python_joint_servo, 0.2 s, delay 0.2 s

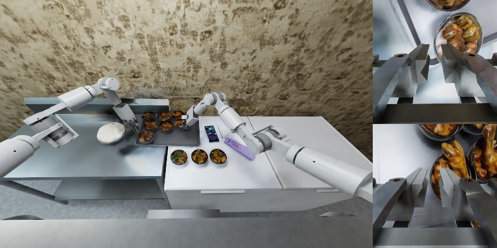R joints 156 -97 -90 -33 19 70 -68, 741 9 101, 30 38 -87, 95 -4 31, 16. L joints 25 66 -40 -47 -76 86 -11, 692 334 106, -9 -25 -97, -33 -91 26, 15. Torso joints 37. Base. Camera 110 -2 783, 68 -1 -73, -1 -100 1
right.servo_j([2.730, -1.685, -1.575, -0.577, 0.333, 1.226, -1.186])
right.gripper.move(0.016)
left.servo_j([0.435, 1.144, -0.690, -0.823, -1.334, 1.502, -0.193])
left.gripper.move(0.015)
torso.move(0.037)
base.move(0.000, 0.000, 0.000)

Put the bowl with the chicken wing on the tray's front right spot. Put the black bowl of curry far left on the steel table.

right.servo_j([2.738, -1.689, -1.576, -0.464, 0.342, 1.127, -1.221])
left.servo_j([0.460, 1.180, -0.680, -0.764, -1.324, 1.450, -0.160])
left.gripper.move(0.017)
